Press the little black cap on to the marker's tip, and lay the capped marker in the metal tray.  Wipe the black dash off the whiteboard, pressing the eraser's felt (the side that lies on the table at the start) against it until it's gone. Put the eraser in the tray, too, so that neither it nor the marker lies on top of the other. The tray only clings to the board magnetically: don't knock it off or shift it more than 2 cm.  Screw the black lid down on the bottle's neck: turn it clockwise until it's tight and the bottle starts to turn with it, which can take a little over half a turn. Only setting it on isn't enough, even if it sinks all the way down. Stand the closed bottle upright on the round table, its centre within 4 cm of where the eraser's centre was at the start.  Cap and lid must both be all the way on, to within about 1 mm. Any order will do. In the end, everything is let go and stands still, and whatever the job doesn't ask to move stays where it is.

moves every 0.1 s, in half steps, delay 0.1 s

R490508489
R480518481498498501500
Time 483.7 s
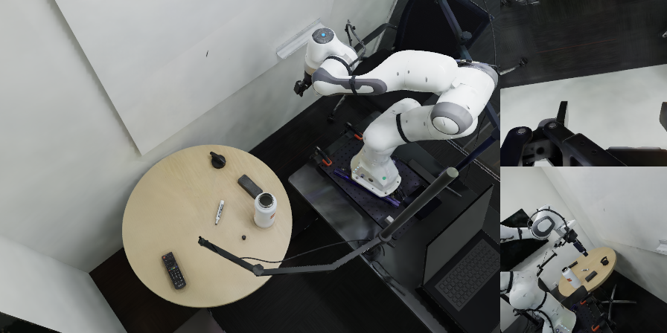C563 R564803493503599516413510451087e649703408

R458536458498496501500
R439552440496496502500
R416576415494494501500
R400592399492492502500
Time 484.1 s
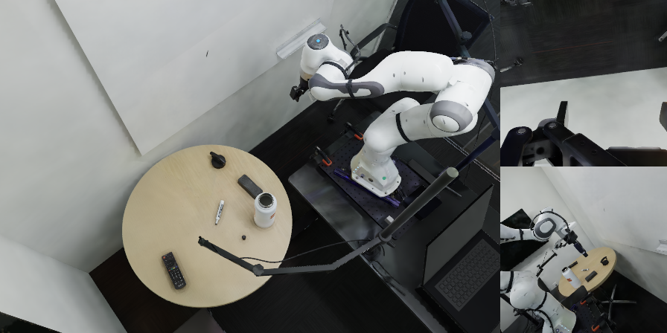C563 R558807487503599515415510448087e647702410

R391602390491492500500
R388606387489492501500
R383606387487492501500
R379604387487494501500
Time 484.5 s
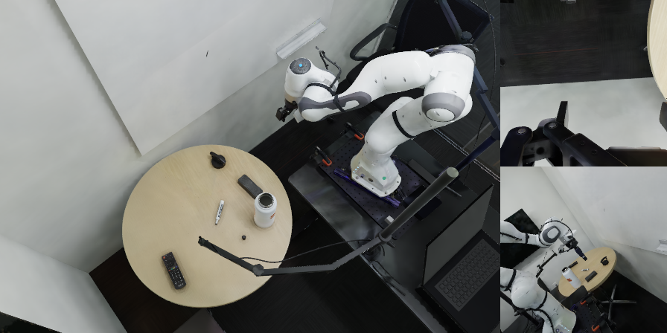C563 R544821472502599513419509443087e637699419

R376604386487494500500
R374604386487492500500
R373606387487492500500
R373608387487492500500
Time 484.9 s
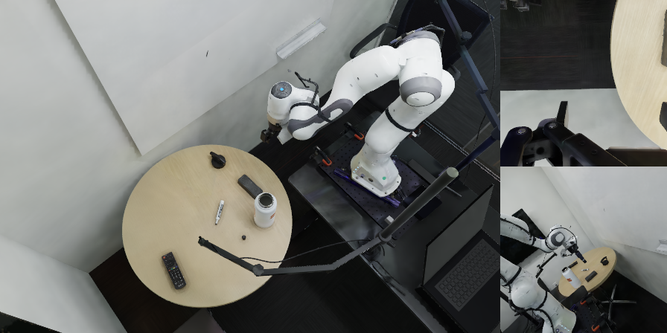C563 R528835455500600509422506438087e619698431

R372610385487492500500
R371610384486492498500
R387596400487494500500
R404584421490496498500
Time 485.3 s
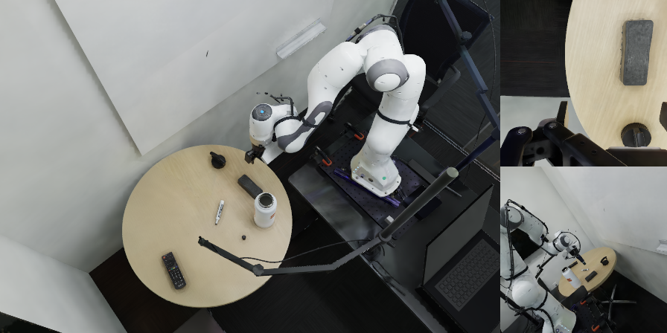C563 R511849437500600504426503433087e597704445

R427564448493498499500
R442546465
R458530480
R468522488
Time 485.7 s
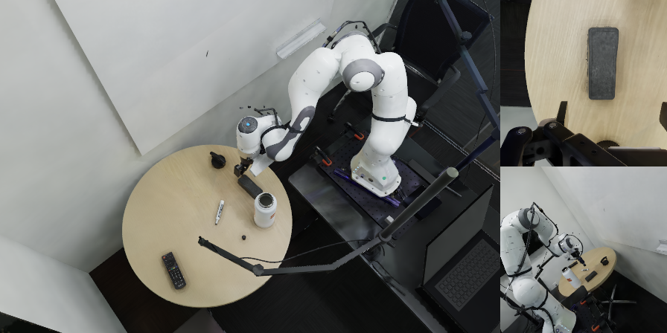C563 R501859428501600499428500431087e584713451

R479514492
R485510496
R489506501
R493504503
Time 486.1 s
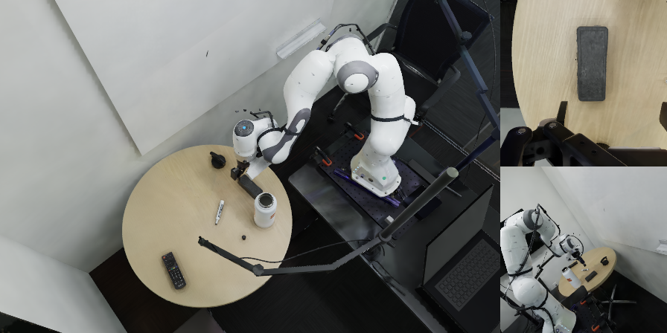C563 R498861426501600498428499431087e580716451

R494504507
R496502506
R499502507
R498502505
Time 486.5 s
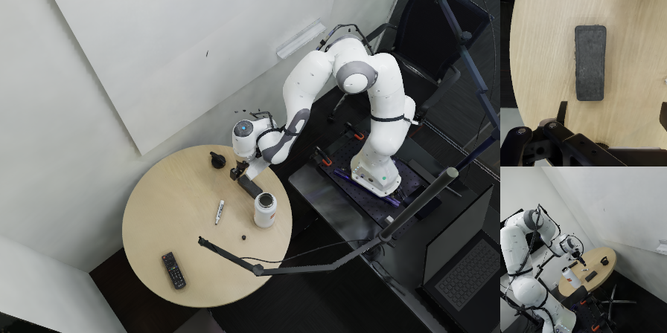C563 R498861425500600498428499431087e580716451

R500502504
hold
hold
hold
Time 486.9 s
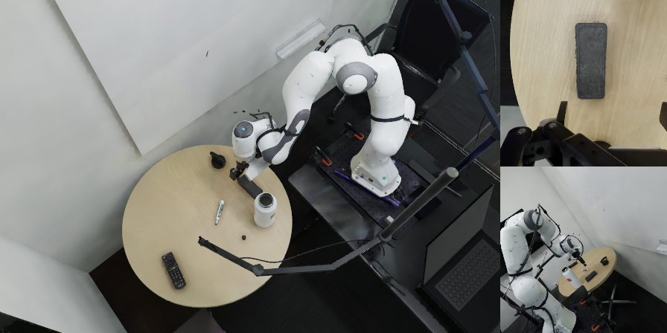C563 R497861426500600500427500431087e580716450

hold
hold
hold
hold
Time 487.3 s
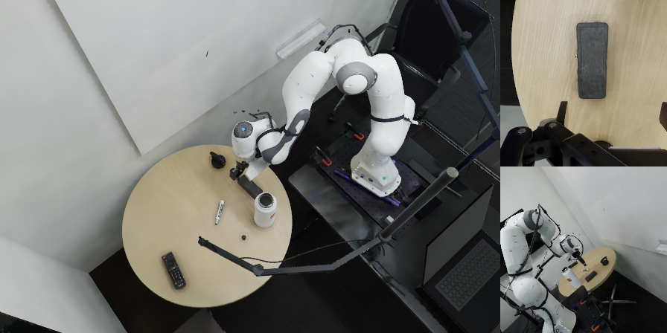C563 R497861426501600500427501432087e579717450

R501516502
R503532505500498500500
R504568509
R502596510
R502624508496498502500
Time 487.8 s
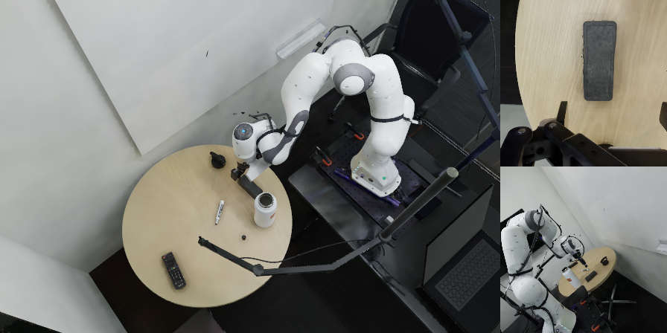C563 R499866428502600502428503431087e577719451

R501644506495498503500
R496626500495498504500
R491602495495500504500
R486566493495500504500
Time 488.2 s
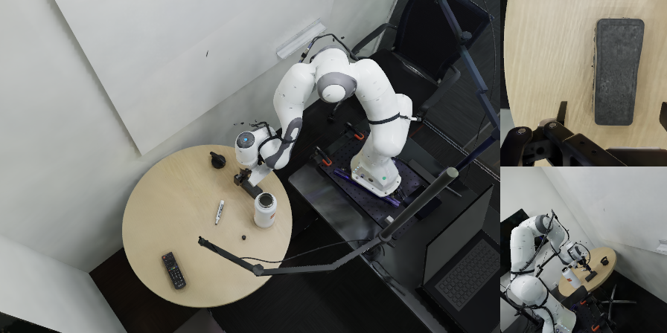C563 R501885430502600502429503430087e568729452

R483542492
R484524494
R489516494
R492512493
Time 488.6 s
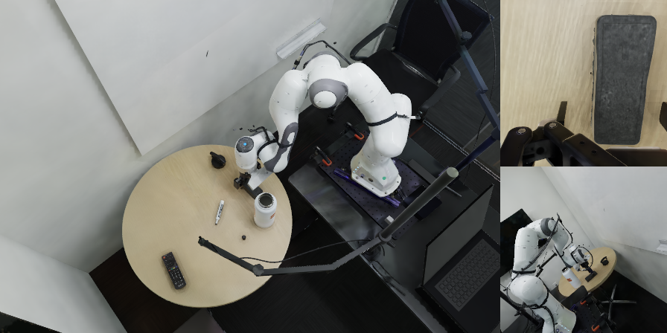C563 R500892430503600501429503430087e564735452

R494508492
R495506494
R495504494
R495502494
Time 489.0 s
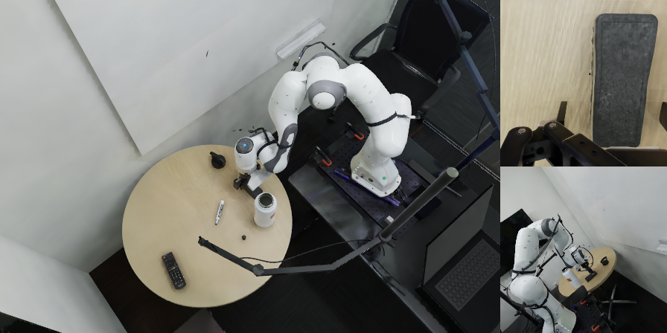C563 R500894430502600501429503430087e563736451

R495502494
R495500494
R497500495
hold
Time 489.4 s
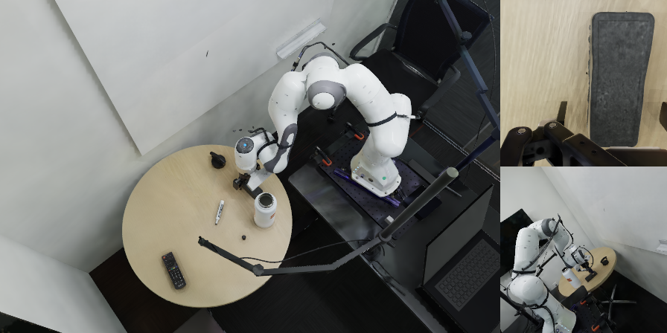C563 R499894430501600500429501430087e563737451

hold
hold
R504500500
R504500500
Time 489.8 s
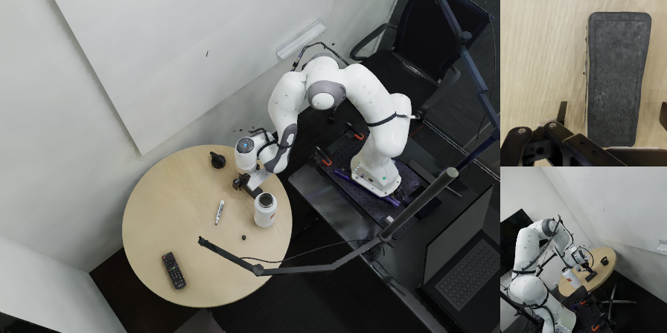C563 R499894429500600500429500430087e562737451

R504498500
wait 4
R501498502500500500460
R501498502500500500460
R501498502500500500460
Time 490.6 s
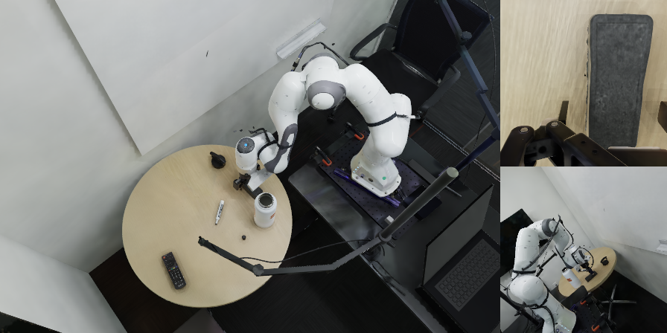C563 R499894429501600500429500430080e562737451

R501498502500500500460
R501498502500500500460
R500498500500500500460
R501498502500500500460
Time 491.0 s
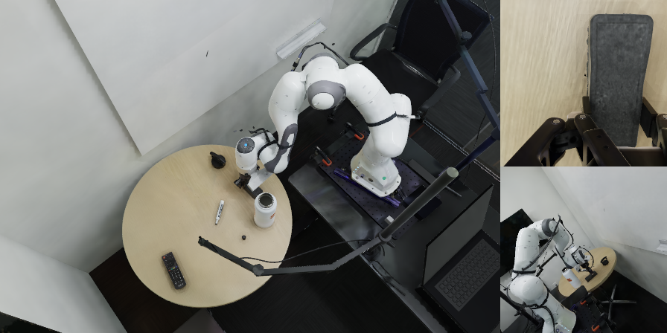C563 R499894429500600500429500430048e562737451

R501498502500500500460
R501486502500500500460
R500474500
R499448503
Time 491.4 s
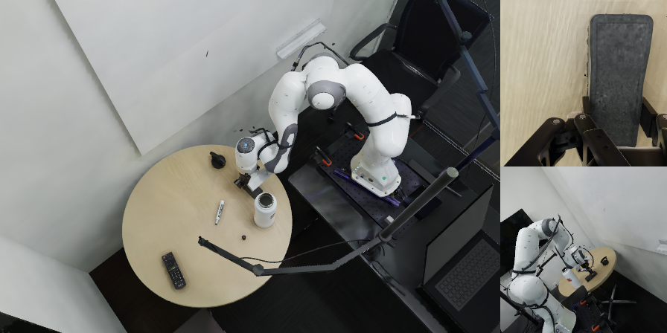C563 R499894429500600500429500430048e563737451

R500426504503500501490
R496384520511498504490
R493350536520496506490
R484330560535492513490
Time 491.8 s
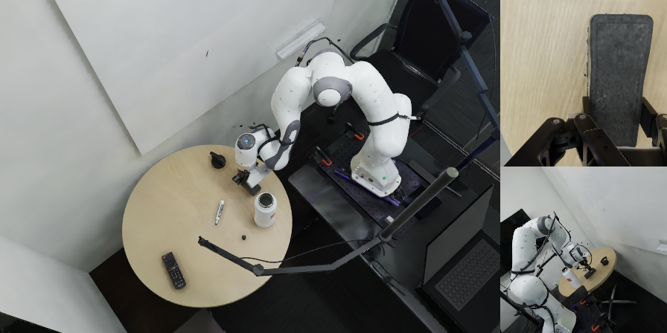C563 R496884431496600503429499429048e567729450

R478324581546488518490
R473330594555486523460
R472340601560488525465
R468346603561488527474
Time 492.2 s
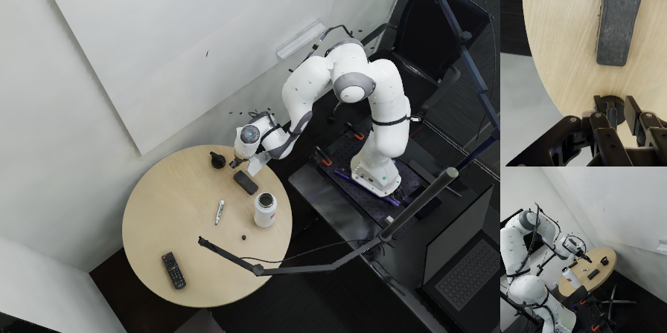C563 R491862441486597520433506426026e578716444

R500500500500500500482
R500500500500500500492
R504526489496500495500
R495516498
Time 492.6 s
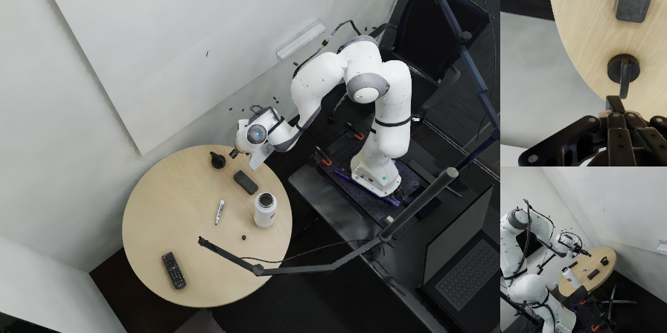C563 R489849450477591535434512426000e586710440

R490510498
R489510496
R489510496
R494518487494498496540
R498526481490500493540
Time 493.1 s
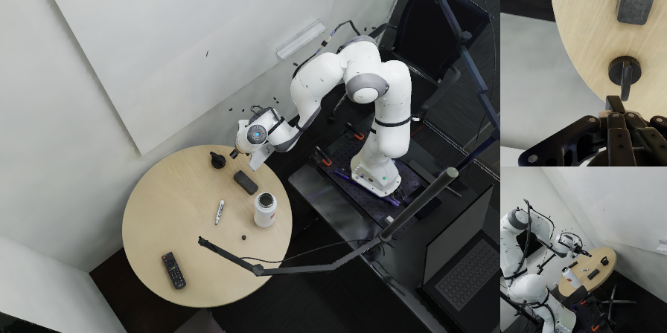C563 R489849450477591535434512426002e586710440

R505542469481502487540
R511552457475504483540
R517568441466506478540
R521580431458508476540
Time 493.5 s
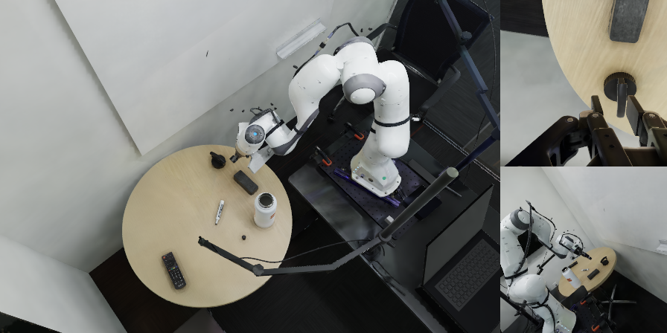C563 R491854445483595528433509427035e583712441

R516576435459508477540
R511570442462506480539
R505554454468504484530
R501542460474502488521
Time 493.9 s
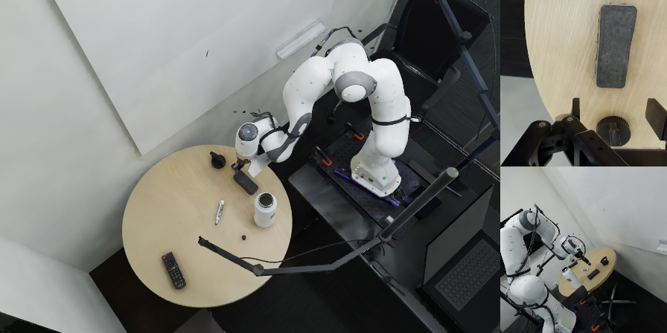C563 R496864437494599513430505429066e579716444

R496530469480502490513
R496522473483500492500
R494514478486500493500
R496510482489500494500
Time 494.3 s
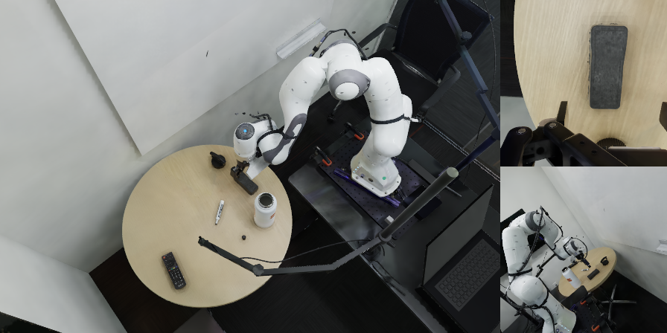C563 R497870433499600504428502430087e575720448

R496504486491500495500
R495502489492498497500
R496500491494498496500
R496500491494498496500
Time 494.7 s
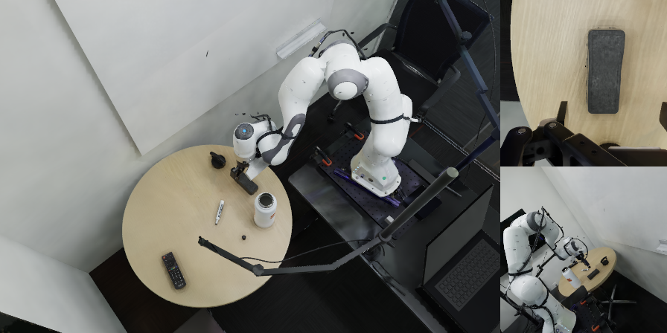C563 R497870432499600502428501431087e575721449

R494500492494498496500
R496500495494498496500
hold
hold
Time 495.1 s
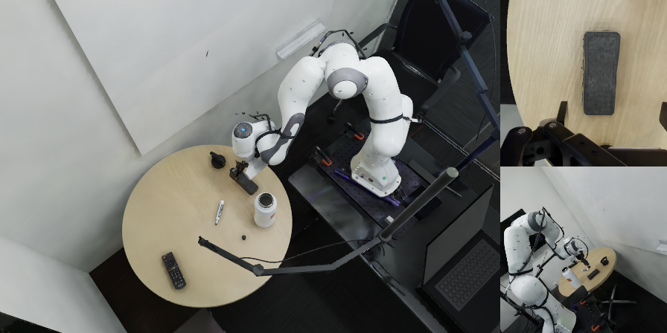C563 R496870431500600499429500430087e574721450

hold
hold
hold
hold
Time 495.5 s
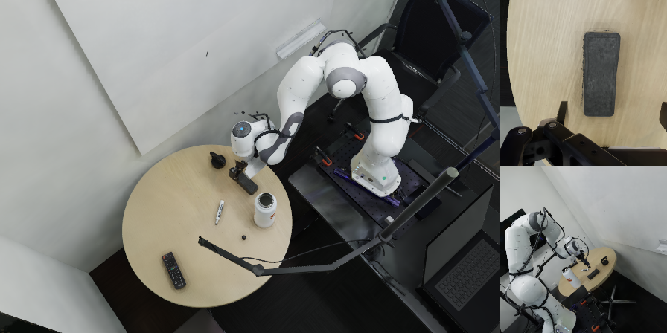C563 R496871431501600498429500430087e574722451

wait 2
R503516501
R504532500503502501500
R506568499
R506598499
R500606500504502505500
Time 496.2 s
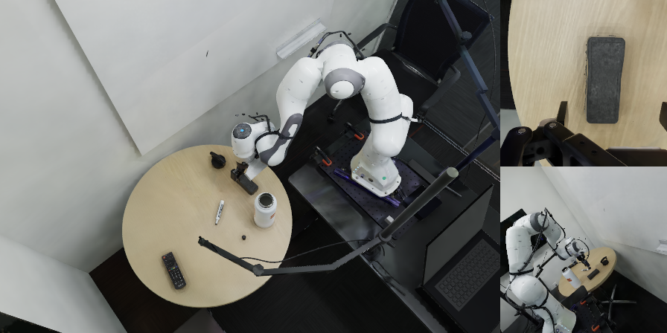C563 R498875431503600498429501430087e572724451

R496604500504504505500
R489582501505504506500
R485562500505502506500
R485542500505502506500
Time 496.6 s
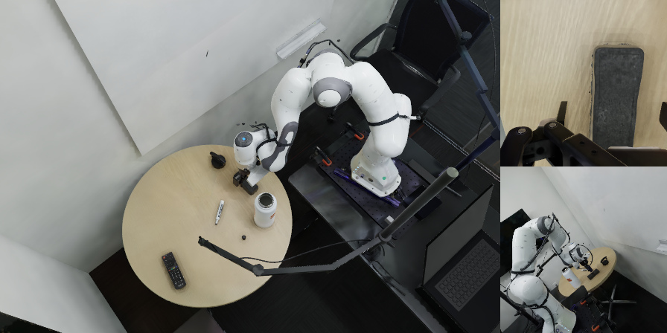C563 R500889431503600498429501430087e565732450

R486530502503502507500
R488520503503502507500
R489516505505502506500
R491512504505502506500
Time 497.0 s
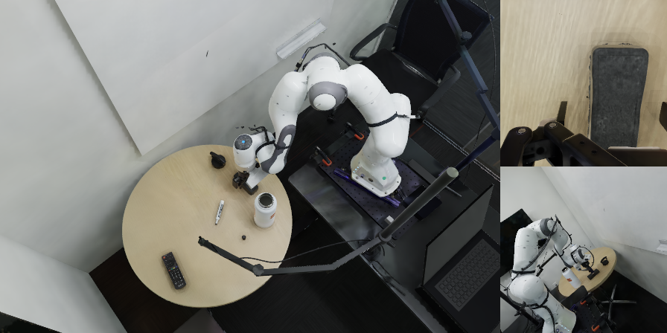C563 R499893430503600498429501430087e563735450

R492508502505502506500
R494506501505502506500
R494506501505502506500
R495506503505502506500
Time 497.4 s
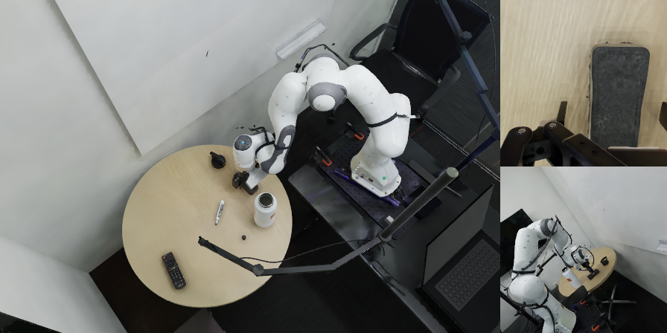C563 R499893431503600498428501430087e563736450

R496506502
R498504501
hold
hold
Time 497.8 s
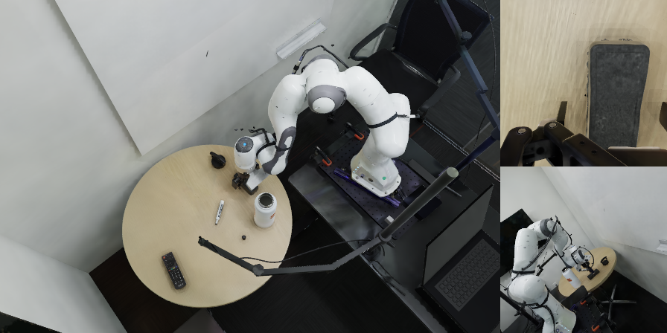C563 R498894431500600501428501431087e562736448

hold
hold
hold
hold
R502498499497500499460
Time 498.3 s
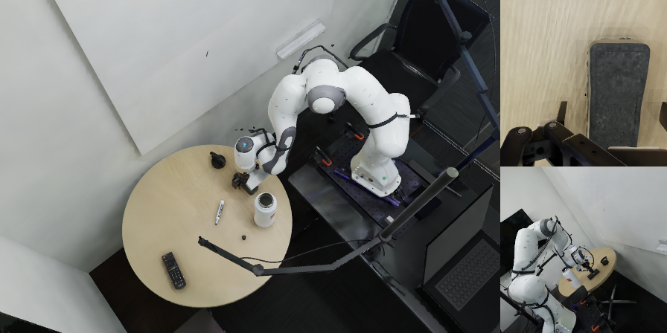C563 R498894431500600501428501431087e562736448

R502498499497500499460
R502498499497500499460
R502498499497500499460
R502498499497500499460
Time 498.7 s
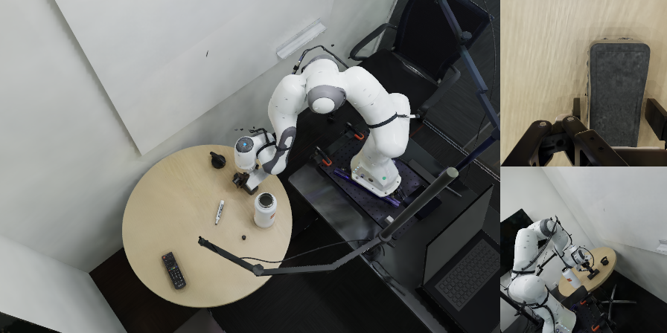C563 R498894431500600501428501431060e562736448

R501498497497500499460
R501500497499498498460
R503500496499498498460
R504500498500498500460
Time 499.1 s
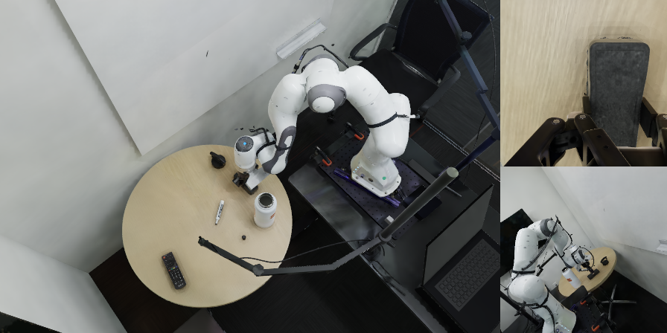C563 R498894431500600500427500431048e562736449

hold
hold
hold
hold
